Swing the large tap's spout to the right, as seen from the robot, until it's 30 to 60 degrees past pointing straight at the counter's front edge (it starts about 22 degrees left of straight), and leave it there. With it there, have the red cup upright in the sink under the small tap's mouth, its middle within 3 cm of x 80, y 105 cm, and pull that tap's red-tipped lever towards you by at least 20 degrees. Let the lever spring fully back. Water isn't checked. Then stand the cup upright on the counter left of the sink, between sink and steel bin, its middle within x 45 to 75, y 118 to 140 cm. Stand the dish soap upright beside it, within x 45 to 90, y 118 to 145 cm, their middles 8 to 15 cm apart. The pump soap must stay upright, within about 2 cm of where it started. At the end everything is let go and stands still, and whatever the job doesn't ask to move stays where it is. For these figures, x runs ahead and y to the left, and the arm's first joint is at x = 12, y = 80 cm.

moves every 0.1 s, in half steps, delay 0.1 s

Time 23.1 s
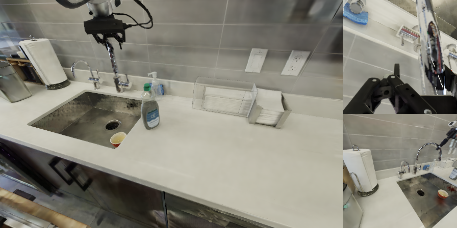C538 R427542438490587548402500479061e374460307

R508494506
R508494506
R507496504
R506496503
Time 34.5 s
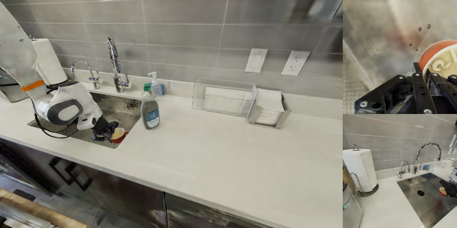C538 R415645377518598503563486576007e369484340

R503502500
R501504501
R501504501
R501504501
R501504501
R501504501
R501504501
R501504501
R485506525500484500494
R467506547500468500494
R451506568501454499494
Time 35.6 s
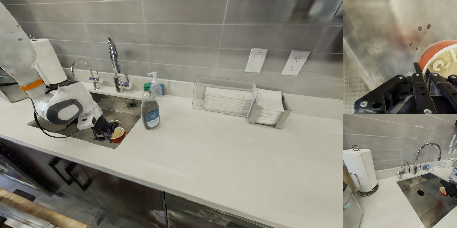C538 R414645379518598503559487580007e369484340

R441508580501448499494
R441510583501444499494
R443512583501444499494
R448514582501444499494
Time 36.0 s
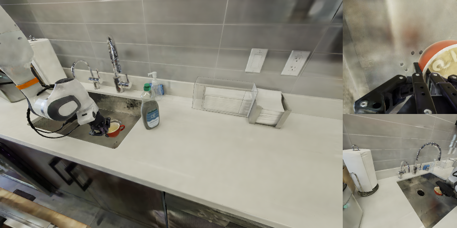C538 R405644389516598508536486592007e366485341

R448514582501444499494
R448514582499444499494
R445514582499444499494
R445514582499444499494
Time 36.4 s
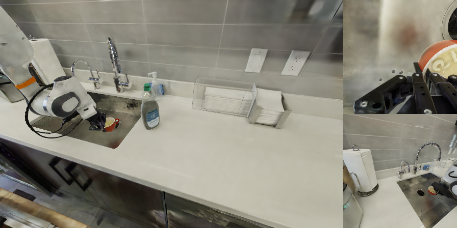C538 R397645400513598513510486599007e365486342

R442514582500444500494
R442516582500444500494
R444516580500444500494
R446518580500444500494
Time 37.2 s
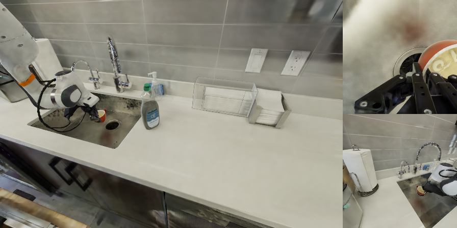C538 R379645422505598518456486589007e367492345

R443518583499446501494
R445518584500446500494
R445518584501444501494
R443520586501444501494
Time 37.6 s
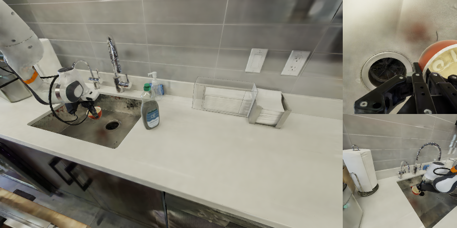C538 R371645433500598518433487573007e369496347

R445522584501446501494
R461520564501462501494
R465526560501470501494
R469528554500476500494
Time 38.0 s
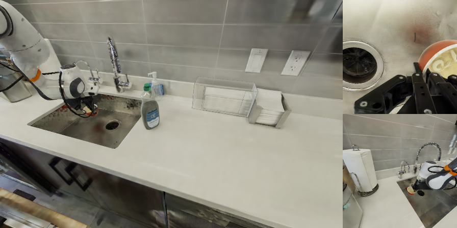C538 R364646442495598517419486556007e371502350

R472528546500480500494
R475532543501486501494
R478534537503492500494
R482534533
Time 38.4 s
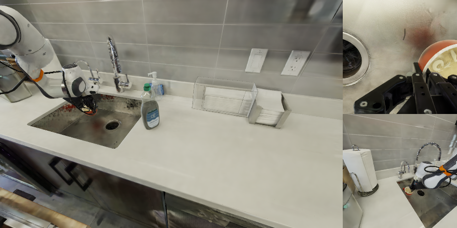C538 R360648448494598517414486549007e371507352

R483532529
R485526522
R487526518
R491528514
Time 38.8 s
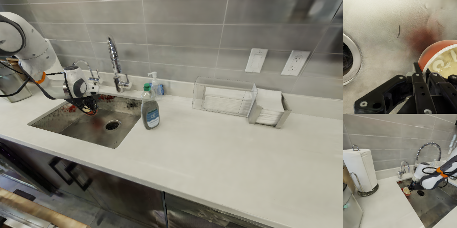C538 R359650450493598518414485549007e371510353

R493532510
R496530507
R496528507
R496522507
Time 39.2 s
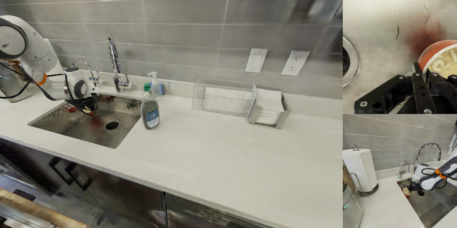C538 R358653450493598517414485549007e371512353

R497518508
R497514508
R497514508
R496514507
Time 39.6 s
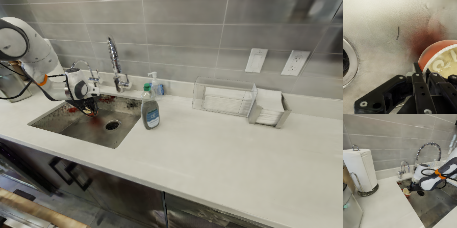C538 R358653450493598517414485549007e371513354

R496514507
R494512505
R496510504
R498504504
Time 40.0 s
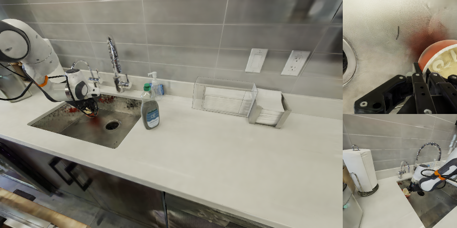C538 R358655451494598517413486548007e371514354

hold
hold
hold
hold
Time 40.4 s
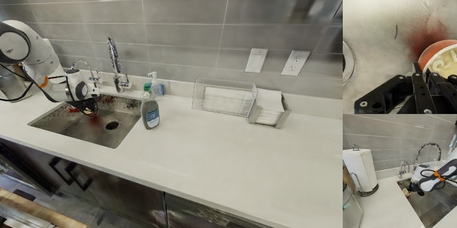C538 R358655451494598518414486549007e370515354

hold
R500500497500500500524
R500500497500500500524
R500500497500500500523
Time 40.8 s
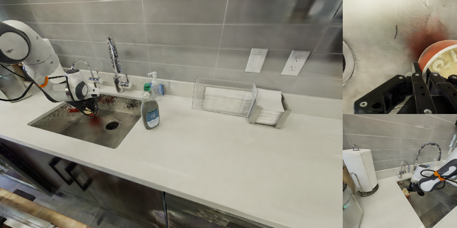C538 R358655451494598518414486549017e370515354

R500500497497500500513
R500500497
R502500496
R500502494
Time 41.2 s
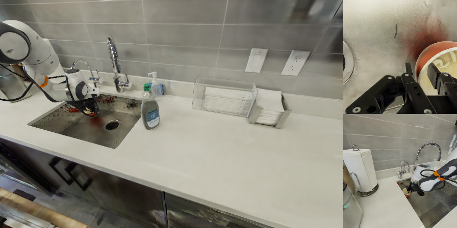C538 R358655451494598518414486549030e370515354

R499502496
R500500497
hold
hold
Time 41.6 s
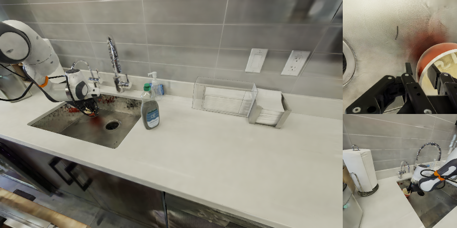C538 R358655451494598517414486549030e370515354

hold
R502462493503498500500
R505424487
R510390485507490496500
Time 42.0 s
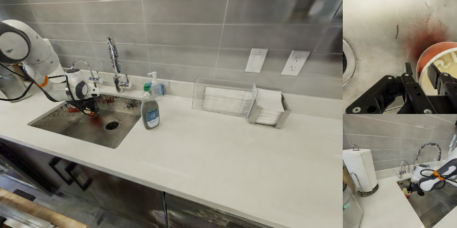C538 R358653452494598517414486549030e370512353

R515370478511484495500
R523366475516472491500
R529372473522462488500
R532380473525456485500
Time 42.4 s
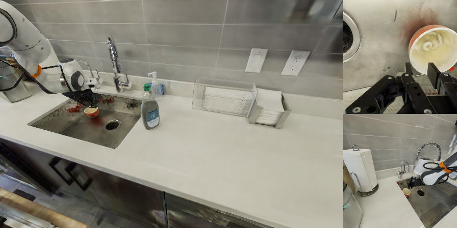C538 R361635454497597524409488540030e371501349

R531384474527452485500
R528388480529452484500
R525390485529452487500
R521392494527456488500
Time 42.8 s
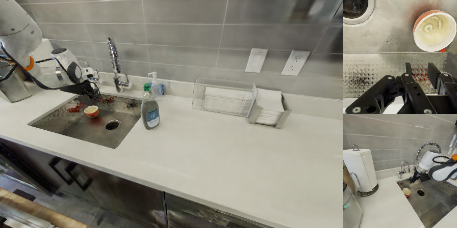C538 R366619454499593536402492518030e374490343

R520396501527458488500
R518400510527462491500
R515406519527464494500
R510412529524466497500
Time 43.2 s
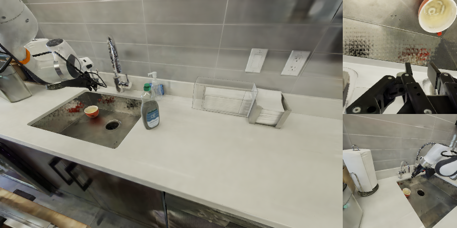C538 R370603458495588548400496498030e380484336

R510416537524468499500
R508420550523472501500
R508424564523474504500
R506432577522478506500
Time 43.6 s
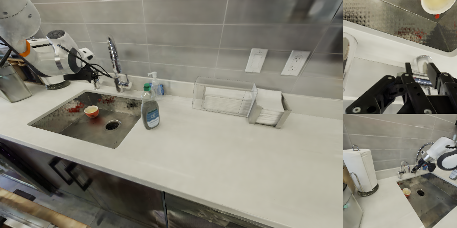C538 R371593463489583554401496486030e386484333

R506438585521478508500
R507444589520480509500
R510444592518482510500
R506466579517486509500
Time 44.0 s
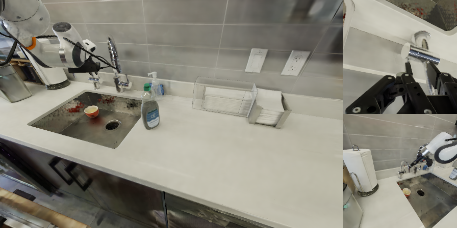C538 R371584473482579559403495476030e393488333

R504486562512492507500
R500504547508494506500
R499510537507496504500
R499508534506496503500
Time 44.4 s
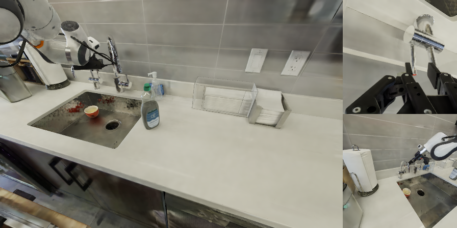C538 R371583480478576561404493473030e396494335

R499506531507496502500
R499504531506498500500
R501500527
R504498521
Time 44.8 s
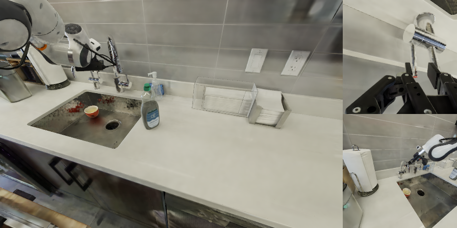C538 R369585482477576561404492473030e396497337

R508496517
R512496513
R512498510
R512498510
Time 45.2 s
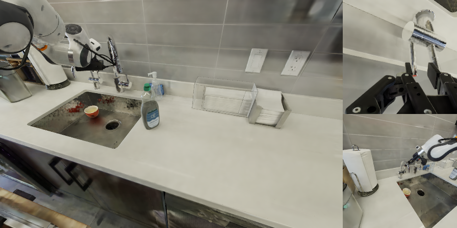C538 R369585483476575562404492473030e396498338

R508498509
R504498507
R501498504
hold
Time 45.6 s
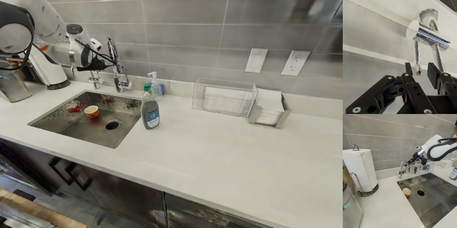C538 R370585484477575562404494472030e396499338

hold
hold
hold
R493518512
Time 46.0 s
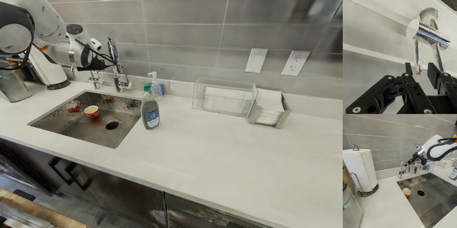C538 R370584484477575562404494472030e395499339

R485536525
R480546535
R480548540
R488532531
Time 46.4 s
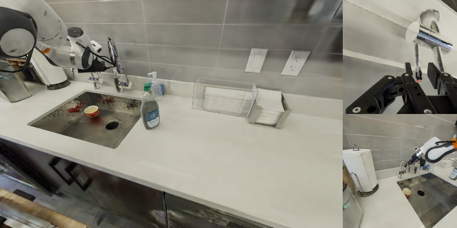C538 R368590487477575562404494472030e394502341

R498516521
R505502511501500501470
R508496506501500501470
R506496503501500501473
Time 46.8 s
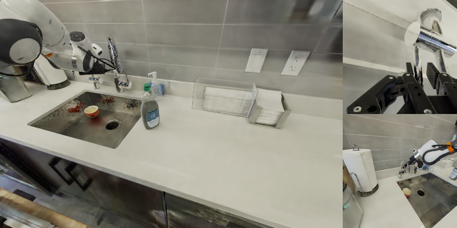C538 R367592490477574563404494472018e393506343

R503498500499500501483
R500500500499500501489
R500500500499500501489
R500500500499500501489
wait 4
R499496490509496495490
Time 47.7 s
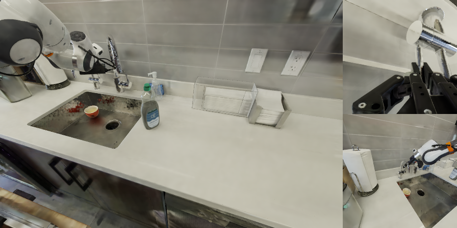C538 R368592490477575562404494472012e393506343

R495494480520492487490
R492494471530486480490
R490494463536484474490
R490496463526486478490
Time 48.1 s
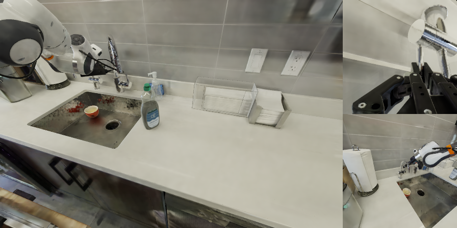C538 R368591489478568570405501469012e393506343

R489498459521486475490
R489500456518486472490
R487502454518484469490
R487504454518484469490
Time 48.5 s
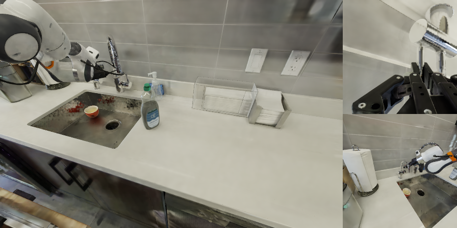C538 R367591487480559578407513467013e390505344

R487506451517482468490
R486508450518482467490
R486508453511484471490
R489508459504488477490
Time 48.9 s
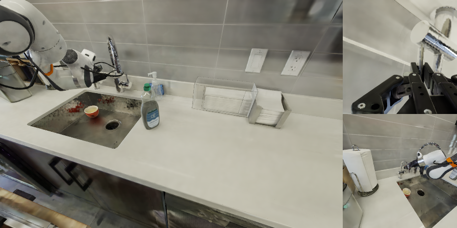C538 R366591485482553583410525465014e386504346

R488506464498490483490
R490506466496492487490
R490506466496492487490
R490506466496492487490
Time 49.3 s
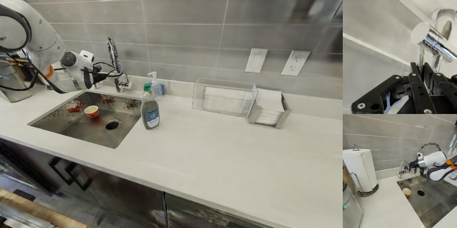C538 R366591484483552583411529464014e383503346

R490506469496494490490
R491504476496496496490
R492500483497498500487
R493498493500500503489
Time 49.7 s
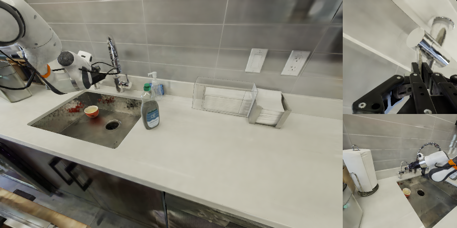C538 R366593481483555582414532461012e382501346

R494496497500500506489
R494496497500502506489
R494496497
R494496497
R494496497
R494496497
R494496497
R494494497
R494494497
R496494498
R497492506490506515490
R500490514479512525490
R502488523471516533490
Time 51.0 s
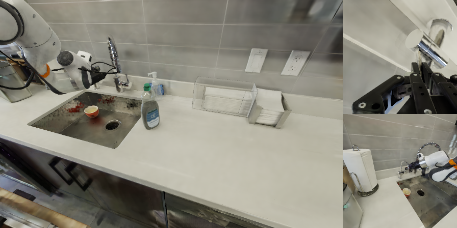C538 R366593481483557580413530460012e384500345

R505486531468518536490
R507488537468520539490
R508488544470522539490
R510492546472526540490
